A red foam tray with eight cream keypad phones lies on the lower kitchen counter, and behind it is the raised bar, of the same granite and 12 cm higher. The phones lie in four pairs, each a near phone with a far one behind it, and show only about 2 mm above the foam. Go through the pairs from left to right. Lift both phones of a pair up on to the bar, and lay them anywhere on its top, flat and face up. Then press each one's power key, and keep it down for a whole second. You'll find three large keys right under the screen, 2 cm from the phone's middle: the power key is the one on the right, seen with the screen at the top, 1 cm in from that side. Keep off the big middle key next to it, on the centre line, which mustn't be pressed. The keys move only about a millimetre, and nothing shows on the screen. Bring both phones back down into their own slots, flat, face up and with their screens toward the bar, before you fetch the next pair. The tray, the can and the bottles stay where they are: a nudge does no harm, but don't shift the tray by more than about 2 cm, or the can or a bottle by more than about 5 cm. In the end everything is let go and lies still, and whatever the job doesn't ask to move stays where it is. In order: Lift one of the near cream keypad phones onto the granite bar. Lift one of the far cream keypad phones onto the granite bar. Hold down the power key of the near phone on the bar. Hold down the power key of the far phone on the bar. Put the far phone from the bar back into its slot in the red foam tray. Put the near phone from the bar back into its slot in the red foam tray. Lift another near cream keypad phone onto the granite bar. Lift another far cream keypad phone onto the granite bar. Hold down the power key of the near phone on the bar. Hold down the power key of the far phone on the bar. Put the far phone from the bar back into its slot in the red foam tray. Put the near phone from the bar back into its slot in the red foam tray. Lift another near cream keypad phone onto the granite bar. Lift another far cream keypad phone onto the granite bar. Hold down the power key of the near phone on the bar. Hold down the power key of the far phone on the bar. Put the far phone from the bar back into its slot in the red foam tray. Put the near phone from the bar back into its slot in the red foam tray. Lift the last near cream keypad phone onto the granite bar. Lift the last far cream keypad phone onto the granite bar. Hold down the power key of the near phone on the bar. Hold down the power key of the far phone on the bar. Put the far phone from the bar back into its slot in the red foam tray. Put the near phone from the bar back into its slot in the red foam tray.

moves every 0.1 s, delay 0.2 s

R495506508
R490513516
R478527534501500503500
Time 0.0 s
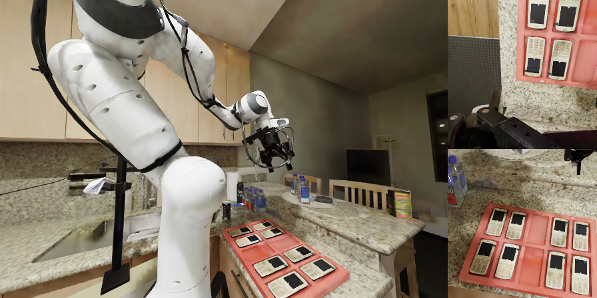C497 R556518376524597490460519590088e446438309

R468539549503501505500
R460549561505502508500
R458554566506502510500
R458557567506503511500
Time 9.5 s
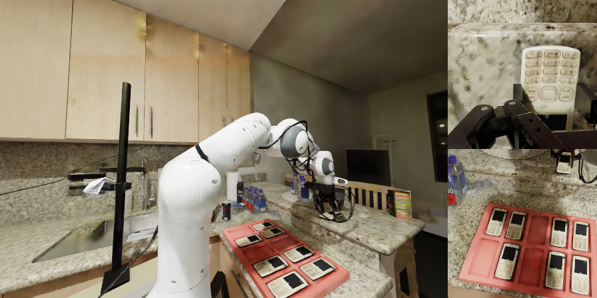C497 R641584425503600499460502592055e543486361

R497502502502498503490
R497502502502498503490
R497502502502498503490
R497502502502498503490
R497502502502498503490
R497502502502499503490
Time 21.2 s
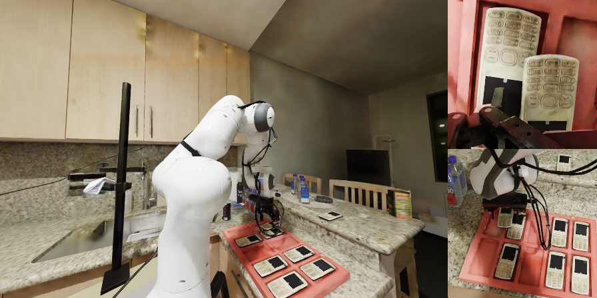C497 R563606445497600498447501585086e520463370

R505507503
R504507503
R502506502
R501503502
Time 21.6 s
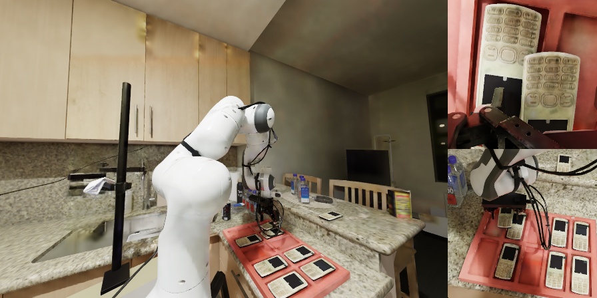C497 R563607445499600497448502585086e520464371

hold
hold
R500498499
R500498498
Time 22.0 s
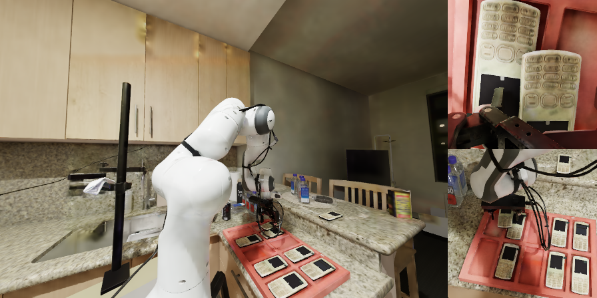C497 R564608446500600497448502586086e521465372

R499499498
R499499498
R499499498
R499499498
R499499498
R499499498
R499499498
R499499498
R499499498
R499499498
R499499498
R499499498
R499499499
R499498499
R500498499
R500498499
R500498499500500500460
R500499499500500500460
R500500499500500500460
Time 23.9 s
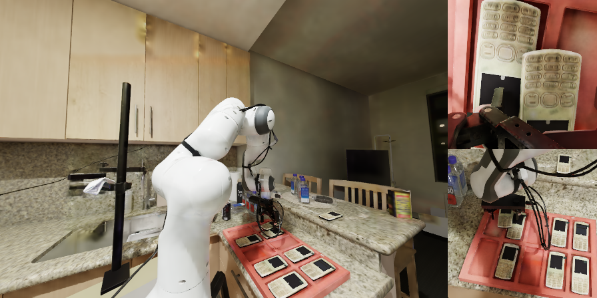C497 R564608446500600497448502586085e521465372

R500500500500500500467
R500501500500500500477
R500501500500500500486
R500501500500500500486
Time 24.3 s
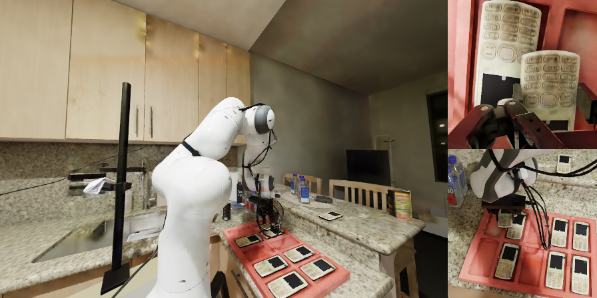C497 R564608445500600497448502586055e520464372

R500501500500500500486
R499490499
R497479497
R500455494
R502434491
R517422486500502501490
R530418481501503502490
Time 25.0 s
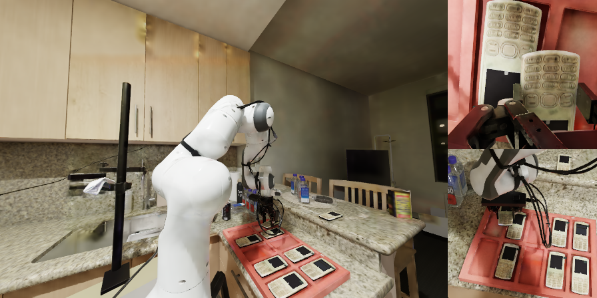C497 R565603445501600497448503586055e519461370

R548432474501503503490
R560449470502502503490
R569470469502502503490
R574485470502502504490
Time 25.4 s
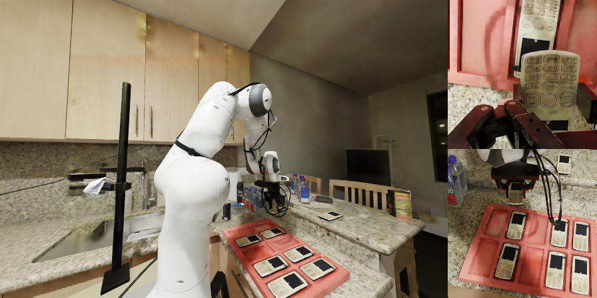C497 R576580439503600497451504587055e515452361

R577496471502502504490
R580502474502502504490
R582506477502502504490
R584508478503502504490
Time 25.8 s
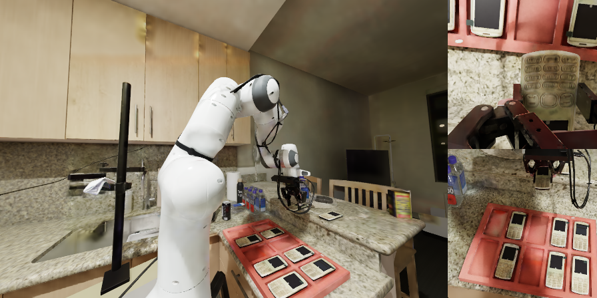C497 R598573425503600497453504588055e519452355

R585508479503502504490
R587508478503502503490
R583510480504502503490
R578512483504502503490
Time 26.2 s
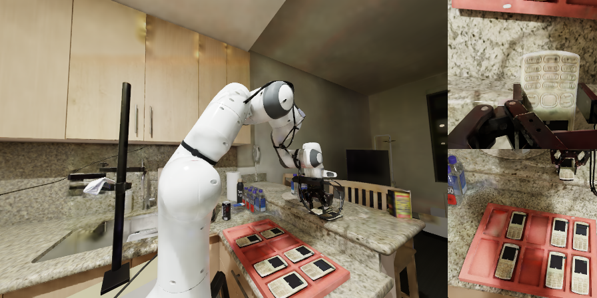C497 R621573412502600497455504589055e529459353

R565517489504502503490
R555521494504501503490
R540526502503500503490
R528528507503500502490
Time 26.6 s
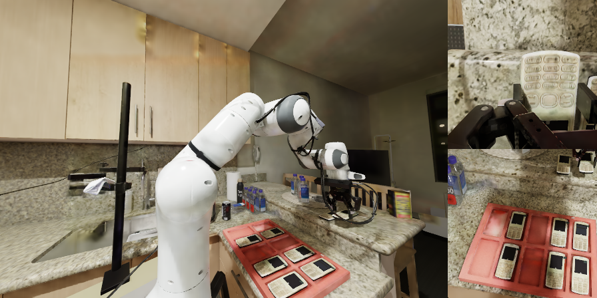C497 R641574402502600498458503591055e539470351

R518526510503500502490
R511524510503500502490
R508518510503500502490
R506515509503499502490
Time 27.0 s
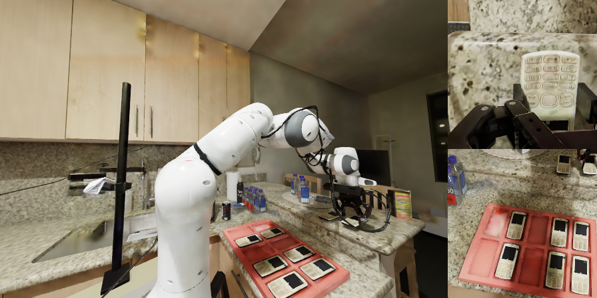C497 R648581401501600498458502591055e545480352

R505512509503499501490
R505511509
R505509509
R505507510
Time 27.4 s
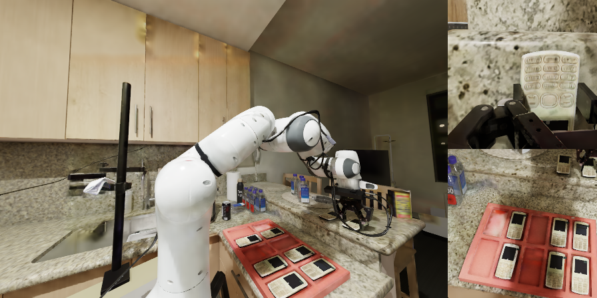C497 R649584401500600498458502591055e546483352

R506506510
R506506510
R505506509
R504505507
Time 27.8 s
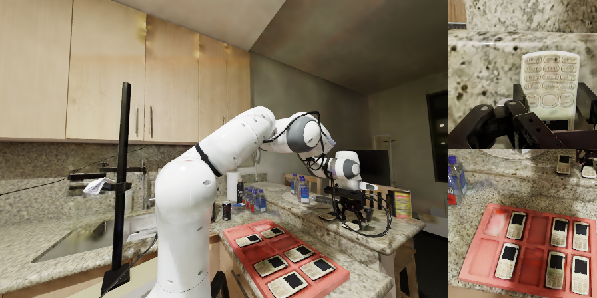C497 R649585401500600499458501591055e546483352

R502505505
R501505505
R501505504
R501505504
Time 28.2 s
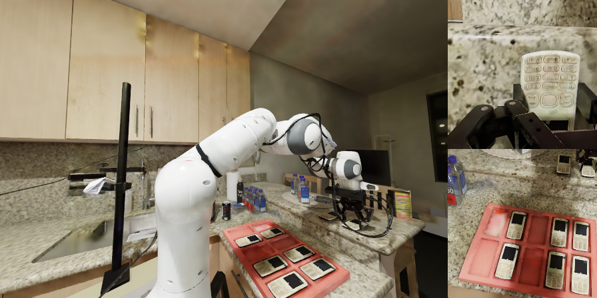C497 R650585402500600500457499591055e546485352

R500503503500501500514
R500500502500501500513
R500491502500501500513
R500482502500501500506
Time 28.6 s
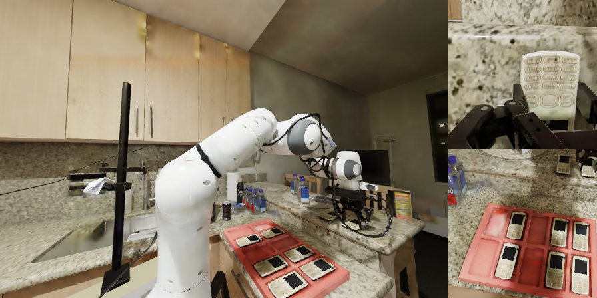C497 R650585402500600501457499591058e546485352

R496473511
R489466520
R482471533499501502460
R477479542499502502460
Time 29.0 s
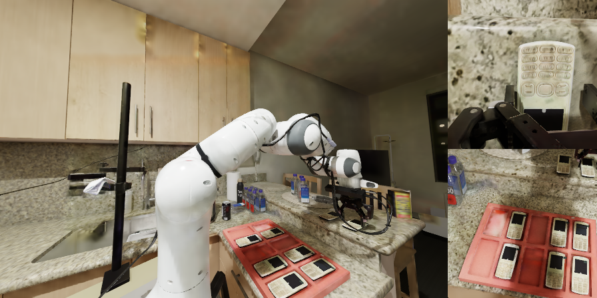C497 R651582405501600502457499590068e546485353

R477492540499503502460
R480502535499503502460
R487510521499503502460
R493515510499503501465
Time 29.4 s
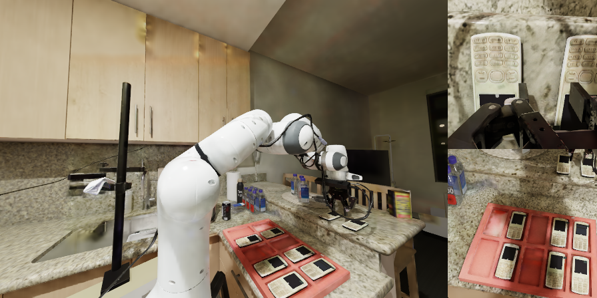C497 R646576417501600502456499590040e544485357

R498515501499503501475
R500512498499503501485
R502507498499503500495
R502502499499503499500
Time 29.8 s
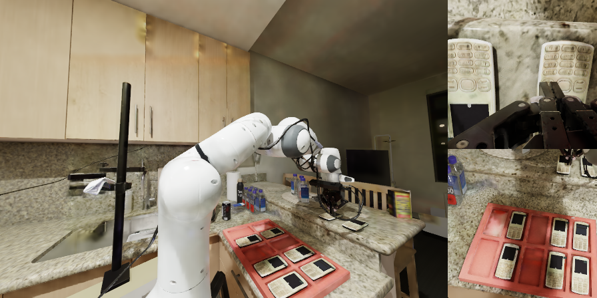C497 R643580421499600501456498590003e544487360

R502500499499503499500
R502499499499503499500
R502499499499503499500
R501499499499503499500
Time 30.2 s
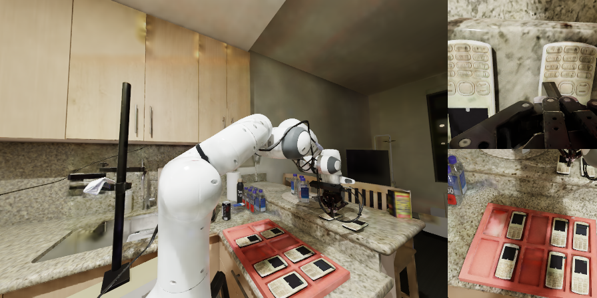C497 R643582421499600501457498590000e544488360

R501500498
hold
hold
hold
